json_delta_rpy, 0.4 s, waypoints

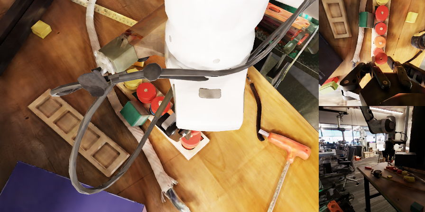R 594 115 86, -2 2 -100, -100 9 2, 35. Camera 780 204 537, -34 -30 -89, -67 75 1

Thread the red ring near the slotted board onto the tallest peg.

{"arm": {"position": {"x": -2.0, "y": 3.0, "z": -6.8}, "rotation": {"roll": -1.0, "pitch": -0.8, "yaw": -0.3}, "grip": 0.00}}
